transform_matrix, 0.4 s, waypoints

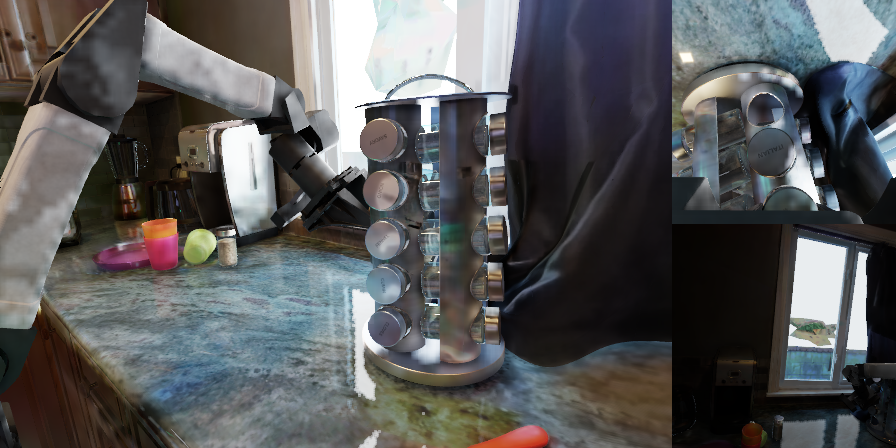R 474 -108 181, 29 -61 -74, 96 17 24, 41. Camera 37 -434 301, 70 67 -23, 68 -73 -5
matrix: 0.022 0.956 0.293 0.474 0.777 0.168 -0.607 -0.108 -0.630 0.240 -0.739 0.181; gripper: 0.041

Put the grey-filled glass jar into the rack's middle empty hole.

matrix: 0.028 0.957 0.288 0.473 0.776 0.161 -0.609 -0.109 -0.630 0.240 -0.739 0.181; gripper: 0.063
